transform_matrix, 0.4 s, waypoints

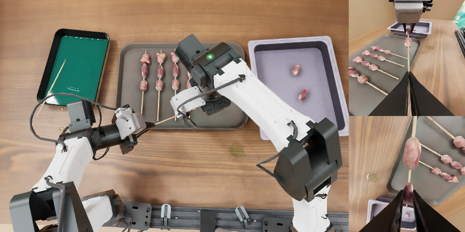R 316 21 120, 5 -3 -100, 85 53 3, 20. L 237 175 102, 42 -80 -43, -89 -46 0, 3. Camera 32 53 880, 29 7 -95, 11 -99 -4
right matrix: -0.526 0.849 0.048 0.316 0.849 0.527 -0.029 0.021 -0.050 0.025 -0.998 0.120; gripper: 0.020
left matrix: 0.197 -0.886 0.419 0.237 -0.378 -0.463 -0.802 0.175 0.905 0.000 -0.426 0.102; gripper: 0.003

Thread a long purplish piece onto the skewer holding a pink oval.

right matrix: -0.537 0.843 -0.007 0.306 0.843 0.537 0.027 0.036 0.026 0.009 -1.000 0.117; gripper: 0.007
left matrix: 0.198 -0.888 0.416 0.235 -0.366 -0.461 -0.809 0.173 0.909 0.008 -0.416 0.103; gripper: 0.000
